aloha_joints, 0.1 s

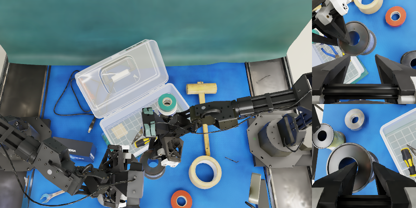R joints 5 1 17 21 37 -11, -80 -4 196, -26 56 -78, 96 12 -24, 23. L joints -32 1 4 35 62 -33, -150 40 256, 22 -58 -79, -95 6 -31, 39. Camera -282 2 1018, 40 -2 -91, -2 -100 2
[-0.566, 0.023, 0.077, 0.613, 1.080, -0.584, 0.59, 0.082, 0.023, 0.299, 0.375, 0.642, -0.186, 0.35]

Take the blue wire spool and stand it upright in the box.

[-0.536, 0.007, 0.104, 0.622, 1.058, -0.556, 0.60, 0.057, -0.009, 0.269, 0.339, 0.645, -0.121, 0.00]
